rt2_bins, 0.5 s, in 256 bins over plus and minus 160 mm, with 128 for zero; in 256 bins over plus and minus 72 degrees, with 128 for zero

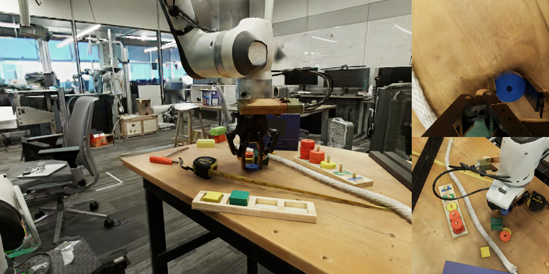R 564 119 16, 1 0 -100, -84 54 -1, 36. Camera 63 -305 233, 62 75 -21, 77 -64 -2

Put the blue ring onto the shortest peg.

0 171 46 157 128 128 138 254
